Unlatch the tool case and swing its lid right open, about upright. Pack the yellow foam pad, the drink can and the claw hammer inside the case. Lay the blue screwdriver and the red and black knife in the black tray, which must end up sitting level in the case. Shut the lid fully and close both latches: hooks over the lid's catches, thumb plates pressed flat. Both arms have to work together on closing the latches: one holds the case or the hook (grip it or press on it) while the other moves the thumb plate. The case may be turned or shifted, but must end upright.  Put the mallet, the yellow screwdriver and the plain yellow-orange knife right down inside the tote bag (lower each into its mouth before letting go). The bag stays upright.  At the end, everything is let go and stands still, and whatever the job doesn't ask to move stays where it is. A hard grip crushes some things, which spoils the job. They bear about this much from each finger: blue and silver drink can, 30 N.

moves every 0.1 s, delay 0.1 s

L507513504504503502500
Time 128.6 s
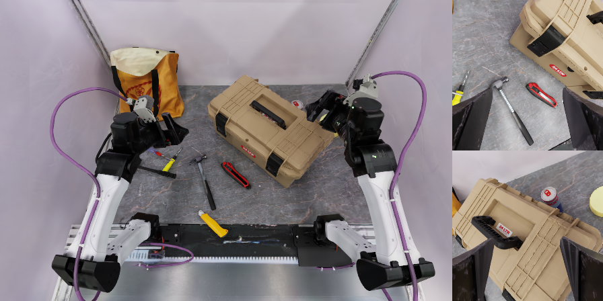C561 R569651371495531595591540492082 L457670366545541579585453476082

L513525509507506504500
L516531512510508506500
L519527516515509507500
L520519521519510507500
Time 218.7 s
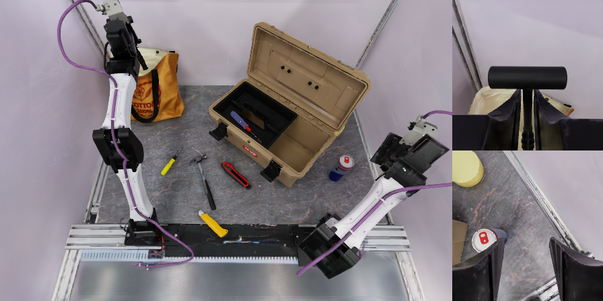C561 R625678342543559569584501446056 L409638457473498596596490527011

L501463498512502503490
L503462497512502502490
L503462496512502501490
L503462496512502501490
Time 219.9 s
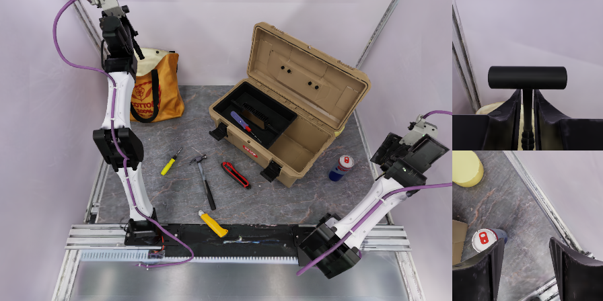C561 R625678342543559569584501446056 L409629457475486596596489524011

L500499498
hold
L501499498
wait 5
L499512504498500500490
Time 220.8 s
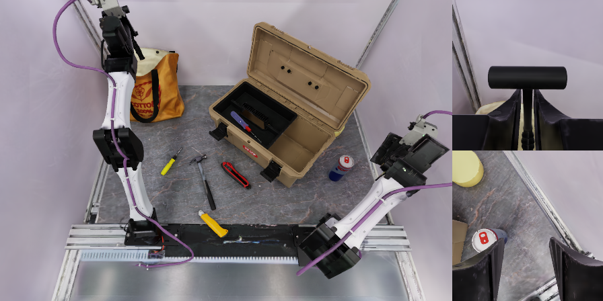C561 R625678342543559569584501446056 L409630457475487596596489524011

L498525510496500500490
L497536515494500499490
L497550521492500499490
L496563526489500499490
L496574531488500499490
L496568528489500499490
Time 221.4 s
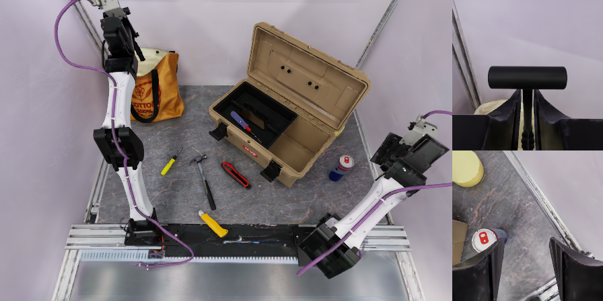C561 R625678342543559569584501446056 L409633459475489596596490524011

L496569526489500498490
L496566523489500498490
L496563521490500498490
L495571522489500498490
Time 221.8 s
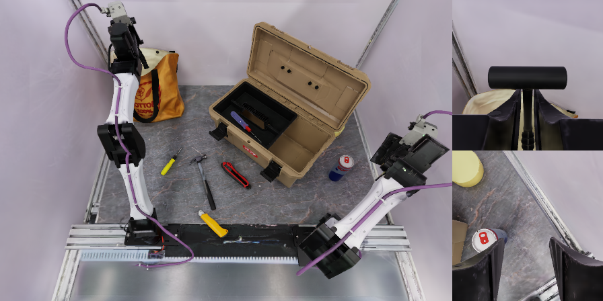C561 R625678342543559569584501446056 L409646464475497597596491525011

L495574522489500498490
L495572521489500498490
L495566519490500498490
L495559516492500498490
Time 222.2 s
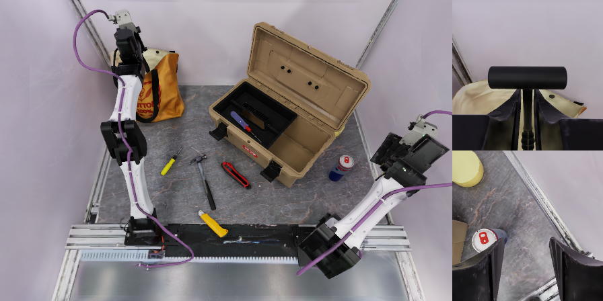C561 R625678342543559569584501446056 L408657468475504597596493526011

L495551513493500498490
L496544511494500498490
L496542510495500498490
L496543510495500498490
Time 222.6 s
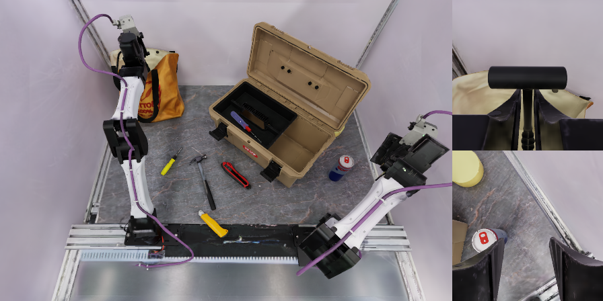C561 R625678342543559569584501446056 L408664469475508596596493526011

L496542510495500498490
L496543510495500498490
L496544510494500498490
L495543509495500498490
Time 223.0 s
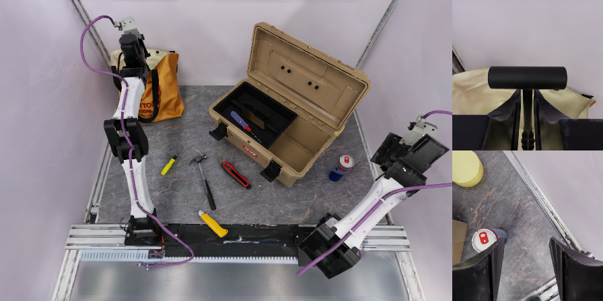C561 R625679342543559569584501446056 L408667470475509596596494526011

L496539508495500498490
L496534507496500498490
L496532507496500498490
L496533507496500498490
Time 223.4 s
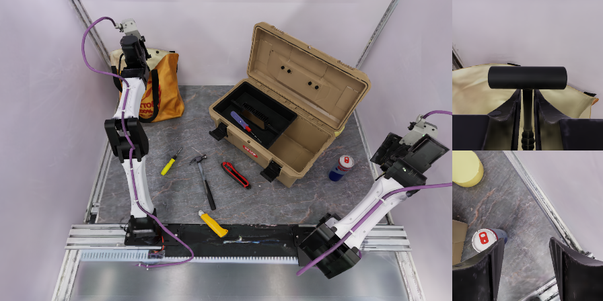C561 R625679342543559569584501446056 L408669471475511596596494526011

L496533507496500498490
L496530506496500498490
L497522504
L498509501
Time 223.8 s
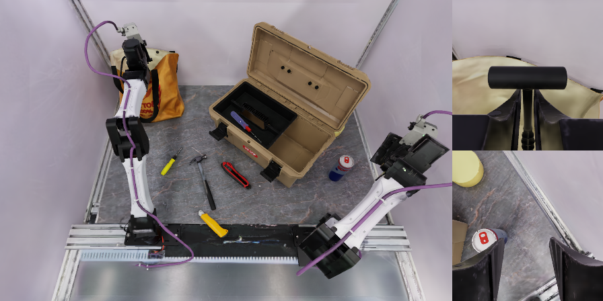C561 R625679342543559569584501446056 L408676472474514596596494527011

L500498500
L501492499
L502492499
L501493499
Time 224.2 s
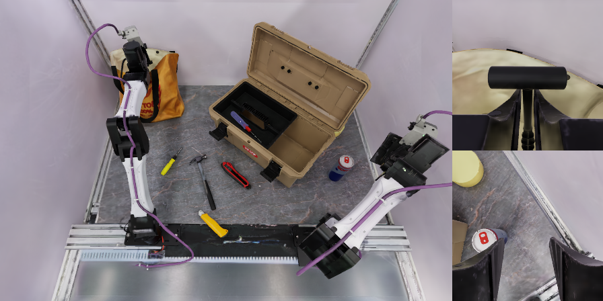C561 R625679342543559569584501446056 L407679472475516595596493527011

L501493499
L501494499
L501494499
L501494499
L501494499
L501494499
L501494499501500501524
L501494499501500501524
L501494499501500501522
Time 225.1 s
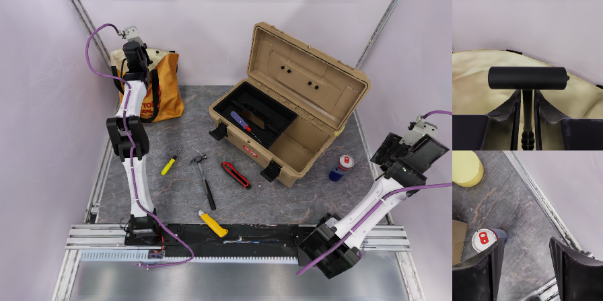C561 R625679342543559569584501446056 L407679472475515596596493527022

L501495499
L501496498
L501497498
L500497498
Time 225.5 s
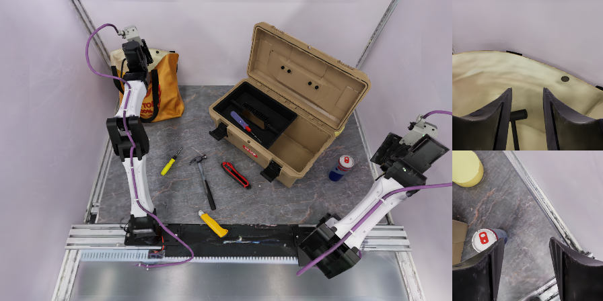C561 R625679342543559569584501446056 L407678473475515596596493527034

L504484485497501501500
L508472472493502503500
L514469462488503504500
L517470457485505506500
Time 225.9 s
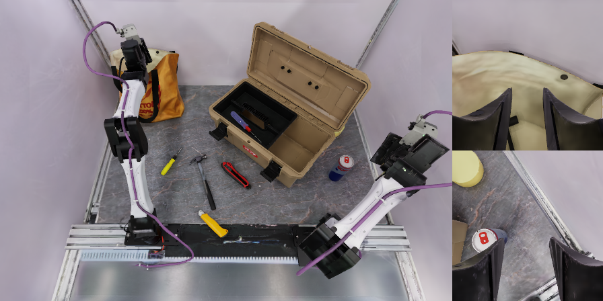C561 R625679342543559569584501446056 L407673469475516595596494526034

L521483457482506506500
L525507458477507506500
L526526459473507506500
L526535458471508506500
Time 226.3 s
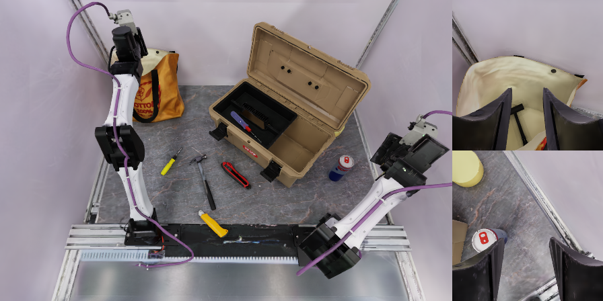C561 R625679342543559569584501446056 L412656456477520595597501523034

L519535469476506505500
L518532466477506505505
L518531463478507505505
L521532456476507505500
